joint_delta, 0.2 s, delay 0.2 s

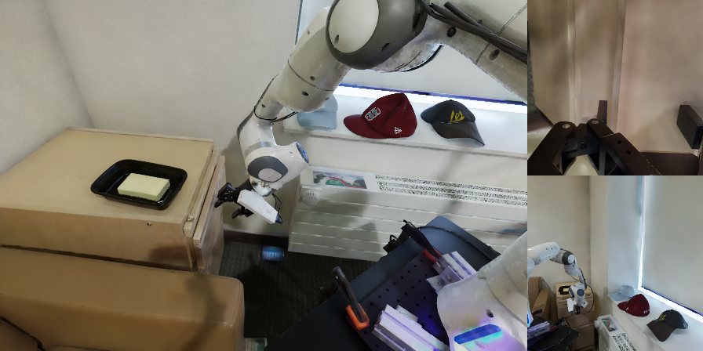R joints 1 71 10 -90 109 158 -69, 622 155 -146, 38 52 -76, 45 62 65, 66. Camera 81 410 506, 62 -46 -64, -55 -83 7

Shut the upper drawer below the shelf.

R525532501557471516553499
